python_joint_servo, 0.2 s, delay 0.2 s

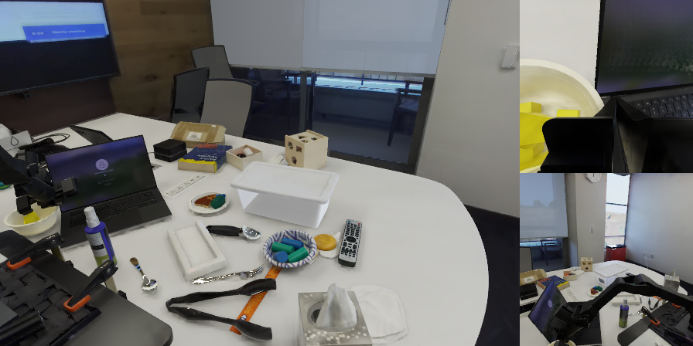R joints 51 159 111 -4 12 -7, 416 460 62, 54 33 -77, 73 -63 24, 0. Camera -40 -629 620, 77 46 -44, 50 -87 -4
arm.servo_j([0.895, 2.776, 1.938, -0.072, 0.213, -0.118])
arm.gripper.move(0.000)

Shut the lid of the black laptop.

arm.servo_j([0.901, 2.758, 1.925, -0.081, 0.212, -0.115])
